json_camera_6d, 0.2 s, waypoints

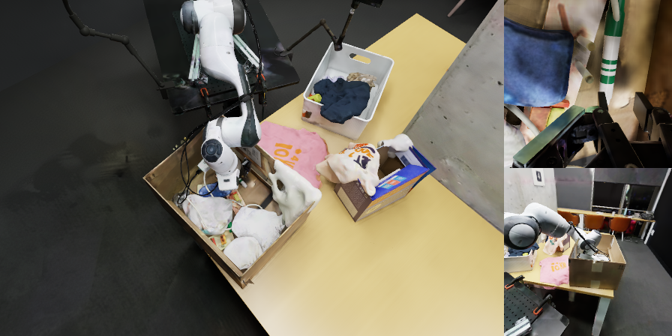R -39 45 1284, 23 29 93, 67 -74 6, 33. Camera 1221, 0 -46 -89
{"arm": {"position": [-0.039, 0.045, 1.284], "rotation": [-0.703, -0.610, 0.366, 0.672, -0.738, 0.061], "gripper": 0.033}}

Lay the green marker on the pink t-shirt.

{"arm": {"position": [-0.034, 0.058, 1.304], "rotation": [-0.698, -0.609, 0.376, 0.674, -0.736, 0.058], "gripper": 0.033}}
